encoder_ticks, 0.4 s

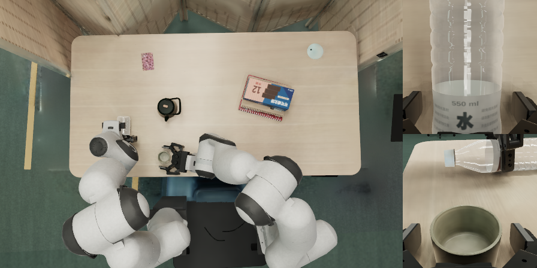R joints 27 41 21 -130 144 127 130, 306 272 20, 15 93 -35, 99 -16 1, 85. L joints 28 18 -4 -150 -26 175 6, 398 452 25, 14 0 -99, -1 -100 0, 85. Camera 334 83 1365, 6 0 -100, -1 -100 -1
2353,2513,2288,571,3682,3497,3529,85,2364,2253,2000,336,1748,4041,2117,85

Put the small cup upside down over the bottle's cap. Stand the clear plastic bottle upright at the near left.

2350,2504,2288,563,3681,3497,3531,85,2364,2253,2000,336,1748,4041,2117,85
